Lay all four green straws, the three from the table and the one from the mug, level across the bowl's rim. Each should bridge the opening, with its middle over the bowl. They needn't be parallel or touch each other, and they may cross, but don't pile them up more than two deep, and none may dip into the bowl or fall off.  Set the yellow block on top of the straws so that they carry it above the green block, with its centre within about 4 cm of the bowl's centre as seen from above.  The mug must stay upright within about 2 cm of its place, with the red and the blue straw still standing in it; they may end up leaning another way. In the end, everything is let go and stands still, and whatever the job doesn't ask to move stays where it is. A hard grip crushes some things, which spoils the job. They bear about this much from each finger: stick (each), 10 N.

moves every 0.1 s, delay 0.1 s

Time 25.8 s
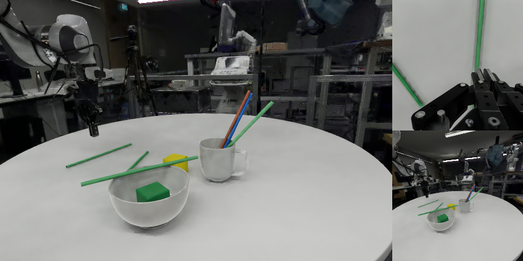C516 R415556437503600502420501560006e405426337

hold
hold
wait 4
R500513502499500501523
R499525503499500502523
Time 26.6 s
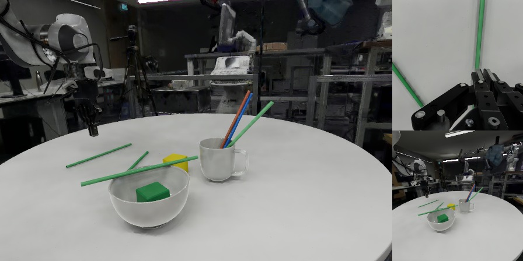C516 R415556437503600502420501560008e405426337

R499535505498500503520
R498542508499500504510
R499539512500500503500
R500534515
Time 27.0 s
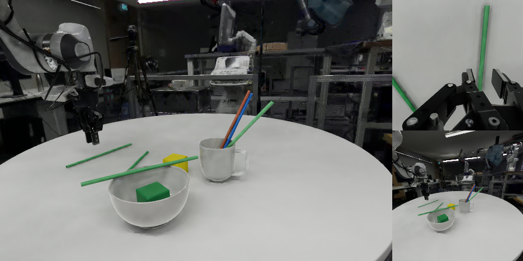C516 R414563434501600498420502560030e406429339

R501523516
R502515516
R503509516
R503506515503499500500
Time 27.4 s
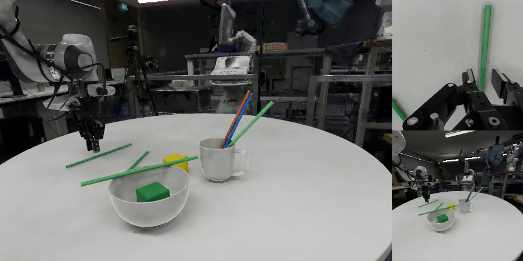C516 R414569434500600497420502560029e407432342

R503506514
R502507513
R502508511
R502507507
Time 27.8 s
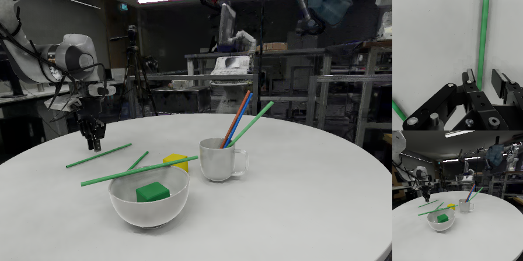C516 R414569437500600499420501560029e407433343

R502504504
R502501502
hold
R500498499
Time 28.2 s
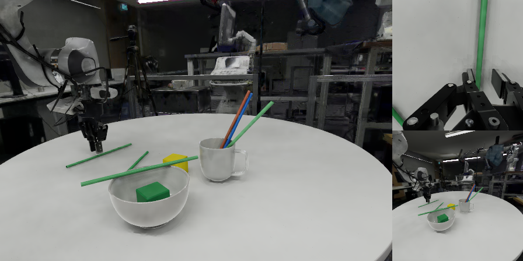C516 R414571438500600500420500560029e408434345

R500498498
R499498498
R499498498
R499498498
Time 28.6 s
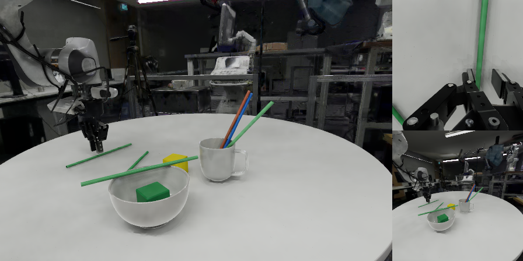C516 R415571439500600500420500560029e408434345

R500498498
R500498498
R500498498
R500498498
R499498498
R499499498
R499499497
R499500497
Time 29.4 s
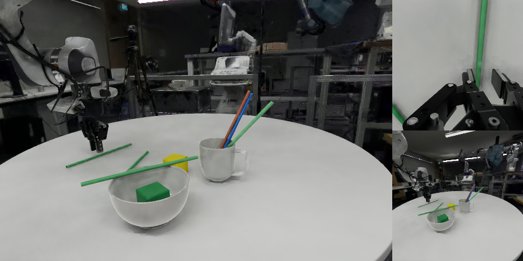C516 R415570439500600500420500560029e407434344

R500500497
R500500497
R500500498
hold
hold
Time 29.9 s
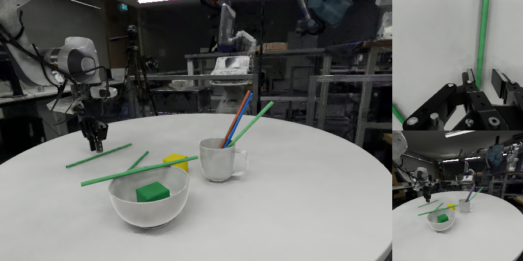C516 R415571438500600500420500560029e407434344

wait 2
R500503499
R500508499500501501500
R500511499
R499512500
R499512502
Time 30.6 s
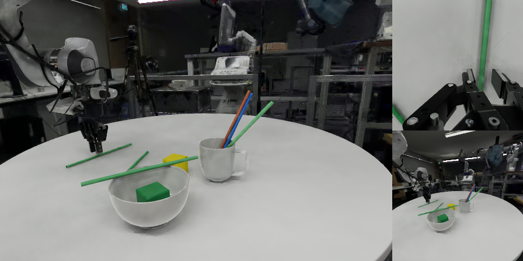C516 R415571437500600499420501560029e407434344

R499512505
R499511506
R499511507
R499511507502501500478
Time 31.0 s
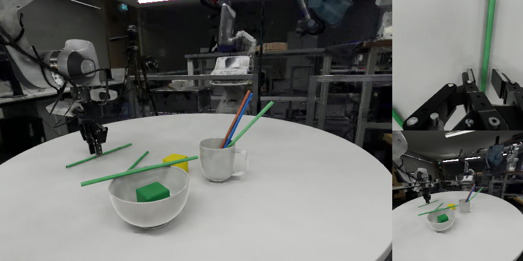C516 R415573436500600498420501560029e407434344

R499511507502501500478
R499510507502501500481
R499509507502501501491
R499509507
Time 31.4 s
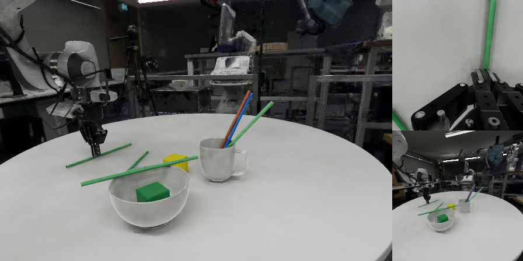C516 R415573436500600498420501560007e407434345

R499508507
R499508506
R499508505
R499507503
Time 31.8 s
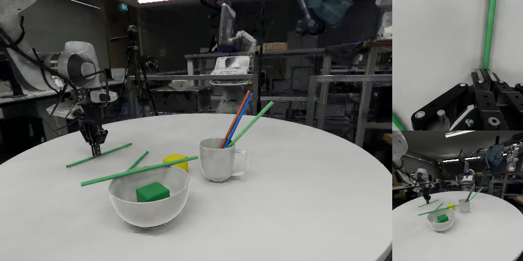C516 R415574437500600500420500560007e407434345

R499507503
R499507503
R499504501
R499497500
R498482496
R498467493
R498452492
R497442490
R497444488
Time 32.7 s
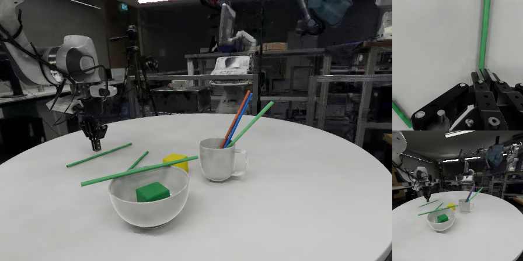C516 R415568438500600502420499560007e407432343

R496451487
R497468487497499501500
R497483488497499501500
R497494489497499502500
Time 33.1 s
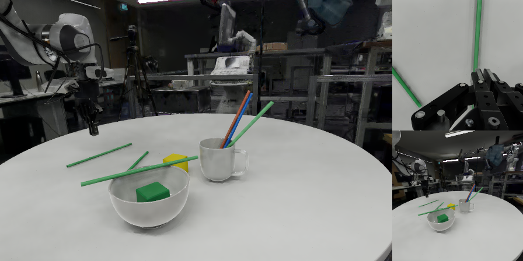C516 R415555438501600502421500561007e405426337

R497499490497499502500
R500500500500500500500
R500500500
hold
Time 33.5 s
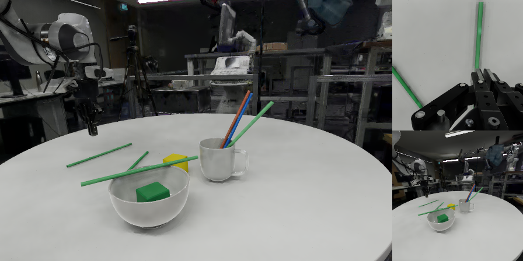C516 R415556437501600501421500561007e405426336

hold
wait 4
R500512502499500500522
R500525504499499501522
R500535506498499501520
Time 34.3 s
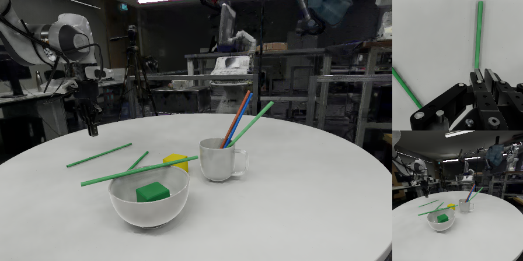C516 R415557437501600501421500561014e405427337

R500541508498499501510
R501536509
R503529510
R504517510
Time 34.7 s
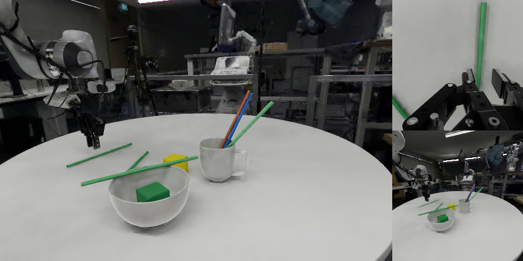C516 R413568436499600500421499561029e407431342

R504507509
R505501508
R505499507
R504499505
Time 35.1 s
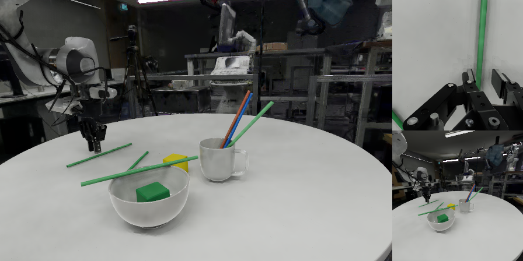C516 R413571438498600500421499561029e408434344

R504500504
R503501503
R502501502
hold
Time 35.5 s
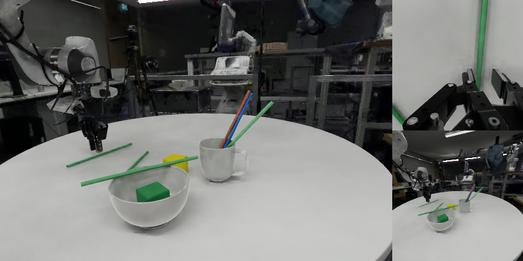C516 R414570439499600500420499560029e408434344

hold
hold
R499499498
R500499498
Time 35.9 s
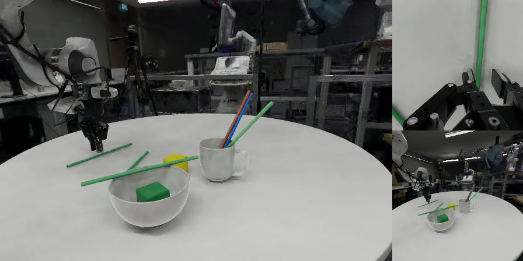C516 R414571439500600500420500560029e407434345

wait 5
R500502499
R500506499
R500509499
R500512499
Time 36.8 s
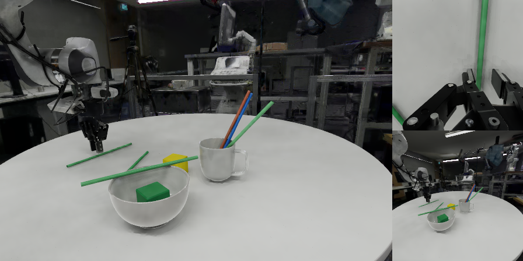C516 R415571439500600499420500560029e407435345

R499511500
R499510501
R499507503
R500506504
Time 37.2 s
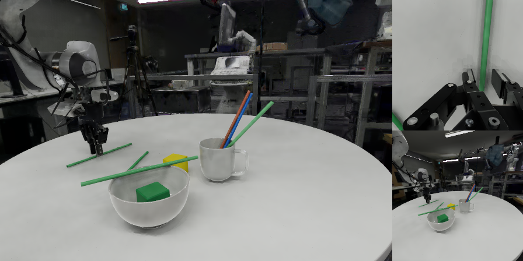C516 R415573437500600498420501560029e408436346

R500506505503499500478
R500506505503499500478
R500505505503499500481
R500505505503500500491
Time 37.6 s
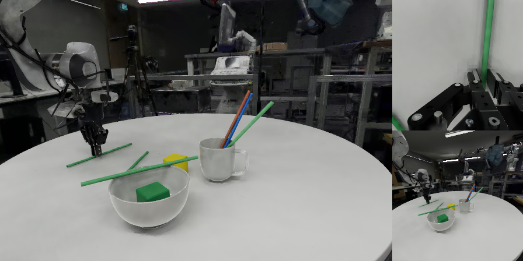C516 R415574437500600497420501560012e408436346

R500504505
R500504504
R499504502
R499503500
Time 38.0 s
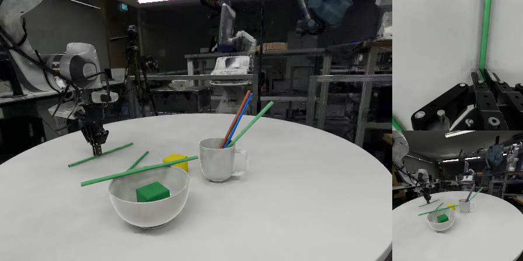C516 R415574439500600500420500560007e408436346

R499503499
R499503498
R499503498
R499499497
R499492495
R498477491
R497461488
R497446488
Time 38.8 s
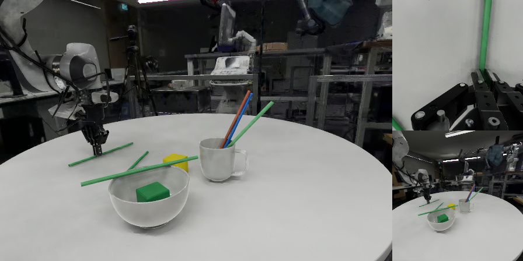C516 R415574439500600501420500560007e407436346

R497436487
R496439486
R495446485497500502500
R495463484497500503500
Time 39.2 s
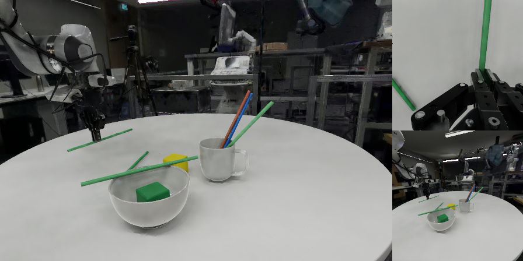C516 R415560440502600502420501560007e406430340

R495479485497500504500
R495490486497500504500
R495495487497500504500
R500500500500500500500
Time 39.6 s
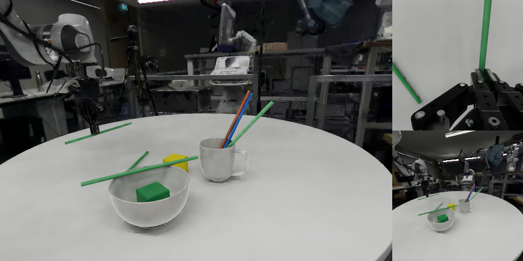C516 R416556439503600502420501560007e405427338

R500500500
hold
R500497500
R501495500
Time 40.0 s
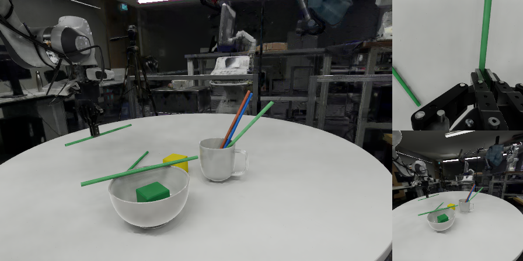C516 R415557439502600502420501560007e405427338

R501494500
R501494499
R501494499
R501494499
R500495499
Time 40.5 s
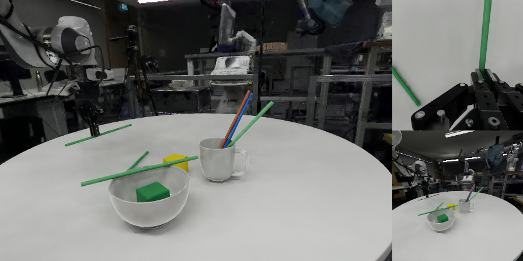C516 R415557439503600502420501560007e405427338

R500497498
R500499497
R500500497
R500501497
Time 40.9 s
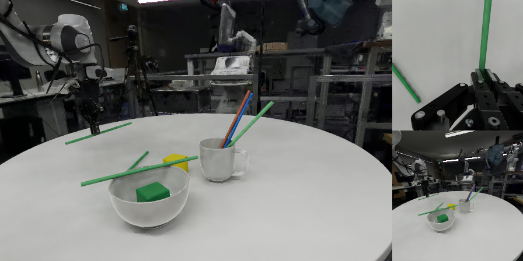C516 R416556439503600503420501560007e405427338

R500501497
R500501497
R500501497
R500500498
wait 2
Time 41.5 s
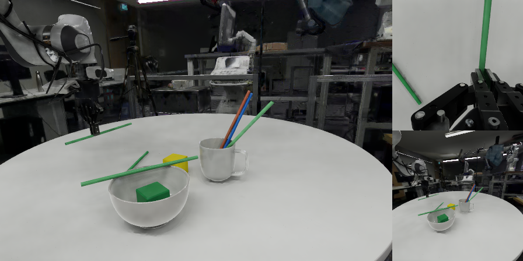C516 R416556439503600502420501560007e405427337

hold
R508495487
R516491476
R529486457500501500500
R538483443500501501500
R543482433501503501500
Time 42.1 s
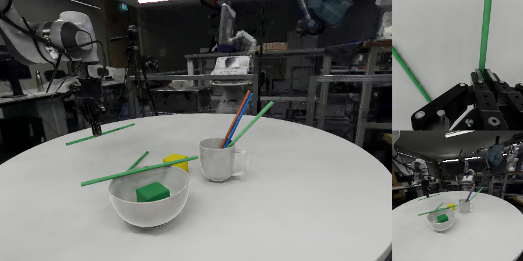C516 R421555431504600500422503562007e405424333

R543483428502506502500
R541484428503508502500
R539485429504509502500
R538486430504510502500
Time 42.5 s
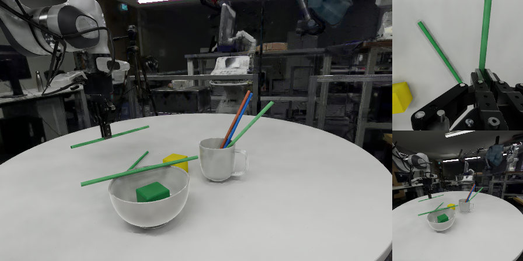C516 R437551410504600497427505568007e405416320

R538487432505511502500
R538488433505511502500
R539489434505512502500
R538490437505512502500
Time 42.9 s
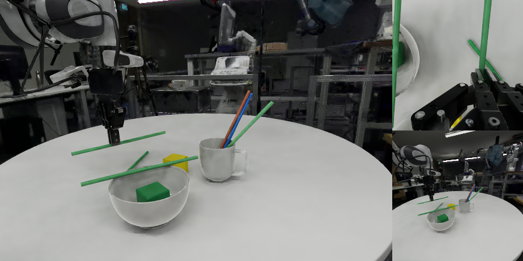C516 R450548387502600495437505578007e403411308

R537492440505512501500
R535494448506511501500
R534497455506510501500
R530501463506507500500
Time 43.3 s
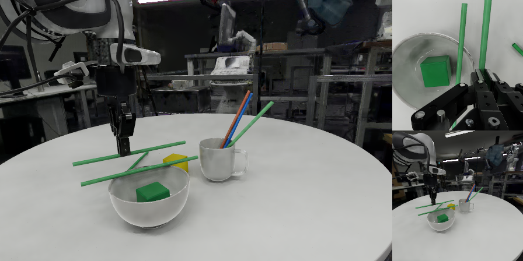C516 R462547366500600495449504586007e401409298

R527504469505504500500
R519511482505501499500
R513516493505499499500
R507517502504498499500
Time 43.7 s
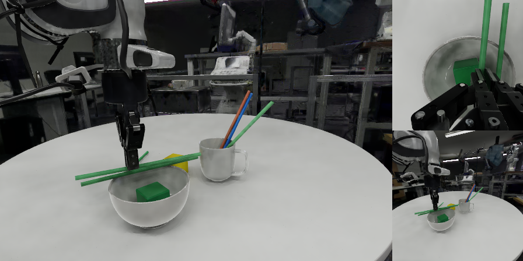C516 R469549354499600496455503589007e402408295

R503517506504498499500
R505513508504498499500
R506508510504498499500
R507504511504498499500
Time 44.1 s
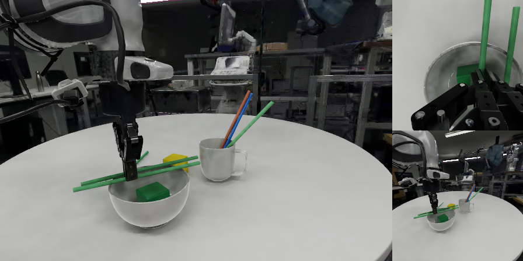C516 R468553352499600497455503589007e403409297

R507502511504499499500
R507501511504499500500
R507501511504499500500
R507501509503498500500
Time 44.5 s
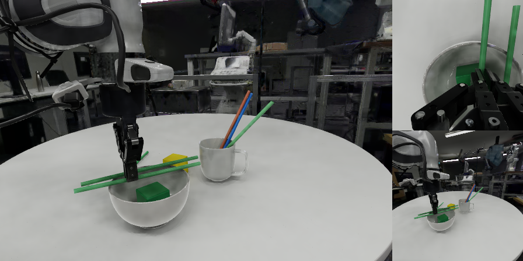C516 R468553353499600498455501589007e404409297

R506501507
R505501505
R503500504
R501500502
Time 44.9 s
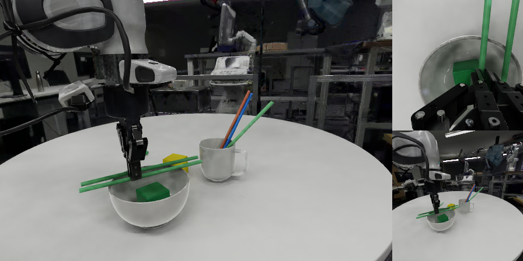C516 R469554354499600500453500588007e405409298

hold
hold
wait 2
R499499499500500500506
R499499499500500500506
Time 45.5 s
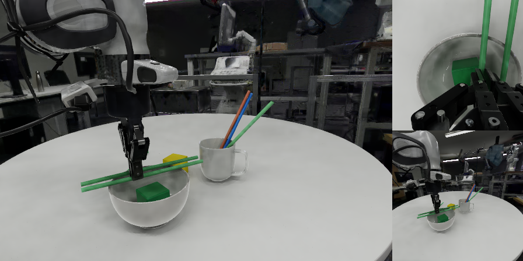C516 R470554355499600500453500588008e405409299

R499499499500500500505
hold
R498489501
R498478503
R489475525500498500500
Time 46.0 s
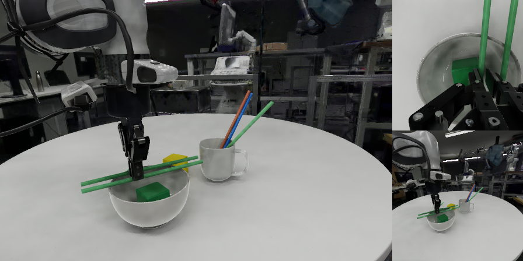C516 R470553355500600500453500588013e405409299

R481475545499495500500
R473488561499485500516
R470502568498476501516
R472518567498469501513
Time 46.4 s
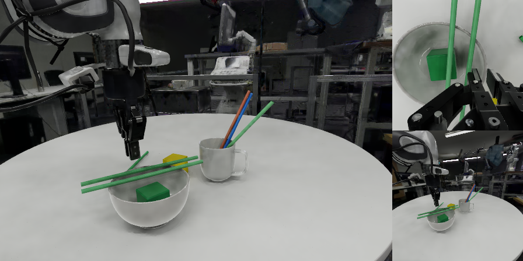C516 R465547368501600502444499583021e403409299

R477529564497464501500
R482537562497463501500
R486541562498463501500
R490542557499465500500
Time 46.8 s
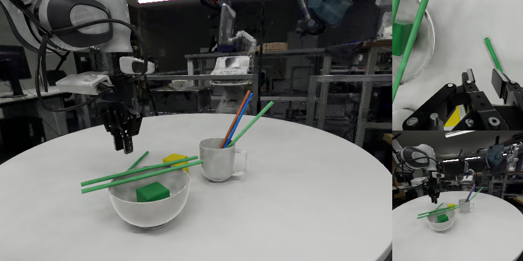C516 R454553387499600501418499557030e407412310

R492542552499468499500
R496538543499473498500
R498535537499476498500
R500529528499483498500
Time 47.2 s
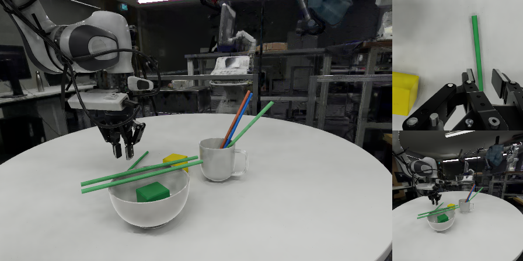C516 R449563402498600500404498529030e413419323

R502525521499489498500
R504517513500494498500
R506511507500496498500
R506506504500497498500
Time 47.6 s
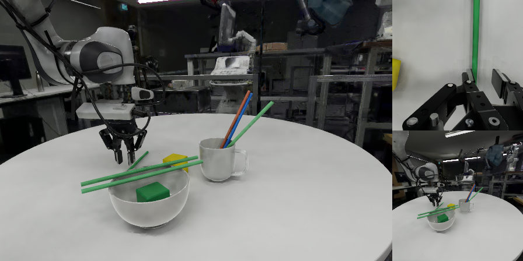C516 R448570407498600500402498519030e416424329

R506503502500498497500
R505502501500498497500
R505503500499498498500
R504503500
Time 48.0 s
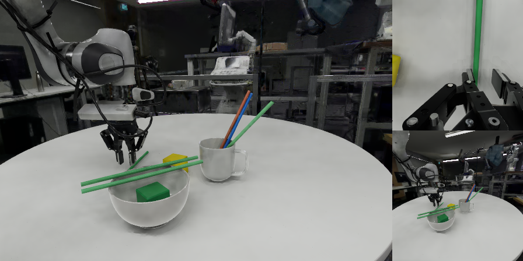C516 R448570408498600500402498517030e416425330

R504503500
R503502499
R502501499
hold
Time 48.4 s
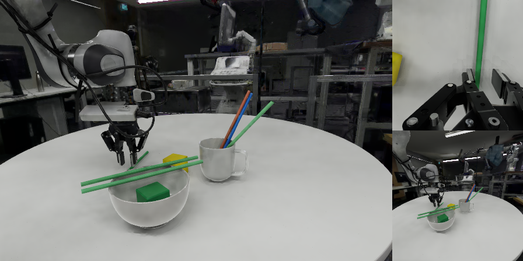C516 R449571408499600499401499516030e417425331

hold
hold
hold
hold
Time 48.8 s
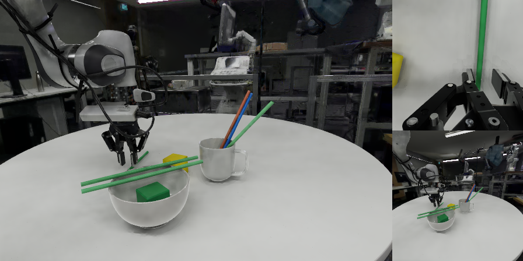C516 R449571408499600499401500517030e417425331

R500502500
R500505500500501500500
R500508500
R500509501
R500508502
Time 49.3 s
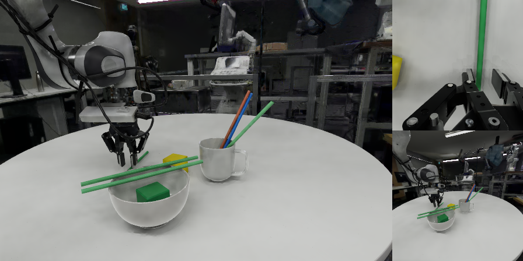C516 R449572408499600499402499518030e417426331

R500507502
R500505502
R501504502
R501504502501500499477
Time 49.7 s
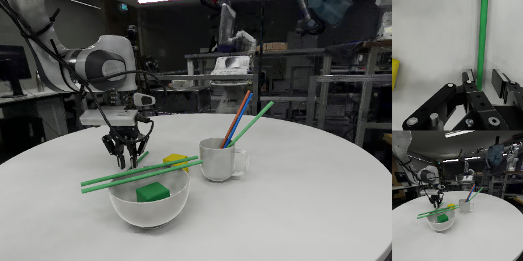C516 R449574408499600498402499518030e418427332

R501504502501500499477
R500503502501500499480
R500503502501500500490
R499502502
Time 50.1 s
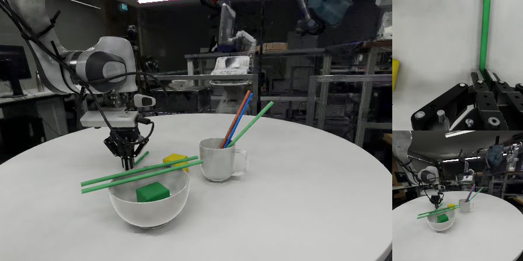C516 R449574408499600499402500518007e418427332

R499502501
R499502501
hold
hold
hold
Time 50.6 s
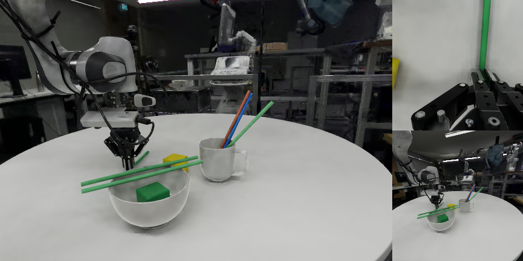C516 R449574408500600499402500518007e418427332

hold
R498501498
R497495497
R496479494
R494465490
R494449490
R493438489
R493440489
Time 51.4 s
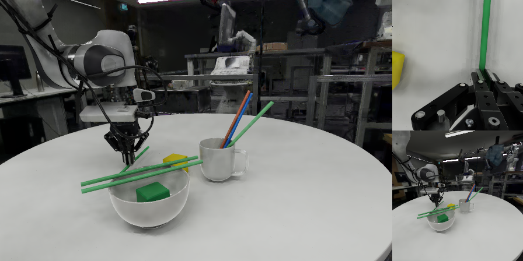C516 R450569409501600501402501518007e416424330

R492447488
R492464487
R493479487498499502500
R493490488498498502500
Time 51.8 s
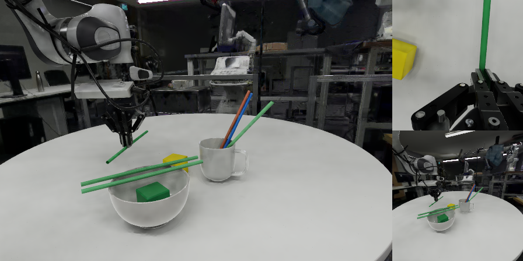C516 R450556409502600501402501519007e412419323

R494495489498498502500
R500500500500500500500
R500500500
hold
